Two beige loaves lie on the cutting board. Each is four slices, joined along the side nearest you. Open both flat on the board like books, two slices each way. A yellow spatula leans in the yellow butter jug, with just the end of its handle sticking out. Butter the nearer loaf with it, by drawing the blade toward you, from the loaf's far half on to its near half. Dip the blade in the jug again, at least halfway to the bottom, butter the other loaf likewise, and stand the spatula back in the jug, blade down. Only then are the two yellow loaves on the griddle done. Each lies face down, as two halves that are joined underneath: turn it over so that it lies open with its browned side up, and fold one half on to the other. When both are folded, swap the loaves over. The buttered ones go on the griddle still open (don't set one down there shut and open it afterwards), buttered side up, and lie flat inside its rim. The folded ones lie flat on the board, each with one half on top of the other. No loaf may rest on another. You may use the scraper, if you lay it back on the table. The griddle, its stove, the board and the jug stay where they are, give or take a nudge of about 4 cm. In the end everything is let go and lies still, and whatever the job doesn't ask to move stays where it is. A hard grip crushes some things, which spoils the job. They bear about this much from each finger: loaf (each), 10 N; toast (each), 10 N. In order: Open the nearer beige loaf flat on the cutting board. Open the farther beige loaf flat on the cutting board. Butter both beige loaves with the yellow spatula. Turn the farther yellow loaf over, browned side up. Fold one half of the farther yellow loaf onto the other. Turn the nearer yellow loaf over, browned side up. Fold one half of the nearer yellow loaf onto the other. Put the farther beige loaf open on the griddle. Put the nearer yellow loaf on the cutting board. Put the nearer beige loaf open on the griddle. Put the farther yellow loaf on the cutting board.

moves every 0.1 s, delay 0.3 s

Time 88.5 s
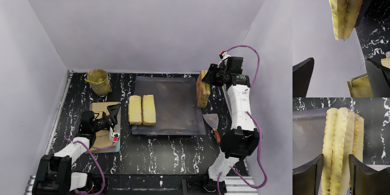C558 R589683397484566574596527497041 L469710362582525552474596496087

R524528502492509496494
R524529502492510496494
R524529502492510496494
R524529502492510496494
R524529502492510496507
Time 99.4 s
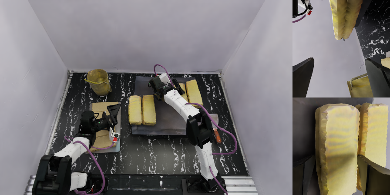C558 R555716396558553562566425501072 L469710362582525552474596496087

R497501501
R497501501
R497501501
R498501500
R498501500
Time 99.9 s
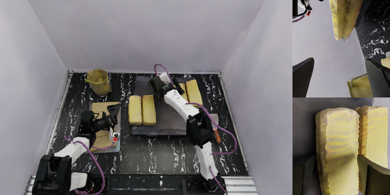C558 R555716397558552563568427498072 L469710362582525552474596496087

R498501499
hold
R500499499499499502506
R502497499499499504506
R506493497499498509513
R509491496499497513510
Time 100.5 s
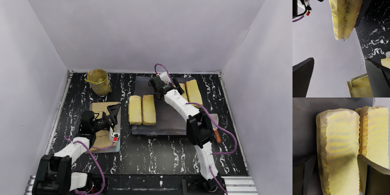C558 R555716397557552563569428498072 L469710362582525552474596496087

R515491495499497514509
R518492495499497512500
R522492494499498507500
R527492494499499503500
R530492493
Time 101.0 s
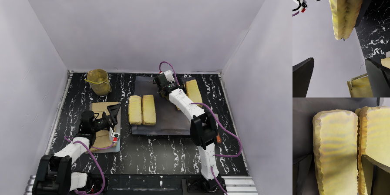C558 R557716398548561563579439499086 L469710362582525552474596496087

R534491493499500498500
R534490492498501496500
R533490491498502494500
R531490491498502493500
R521486489498501494500
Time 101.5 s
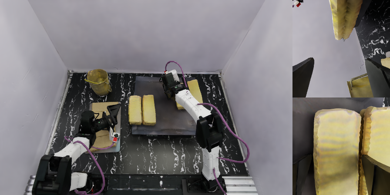C558 R560717398540565565585448500086 L469710362582525552474596496087

R515482489497502495500
R513481489497502496500
R511479489498502496500
R512479491499502495500
R513480493500502495500
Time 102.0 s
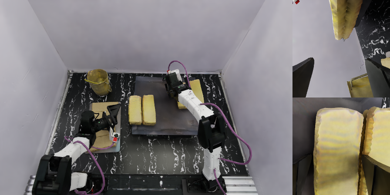C558 R562717399538566565587450501086 L469710362582525552474596496087

R513479494501502495500
R513479495502503495500
R513479496502503495500
R512479496502503495500
R512479497503502495500
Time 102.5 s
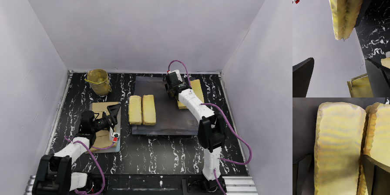C558 R562717397537569563587451503087 L469710362582525552474596496087

R511481498503502495500
R510483498503502495500
R508484499503502496500
R505487500503501497500
R502492501
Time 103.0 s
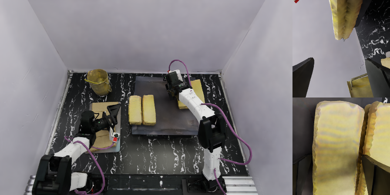C558 R563715396539568562586449502086 L469710362582525552474596496087

R499497502
R498500502
R497502502
R497502502
R497502502
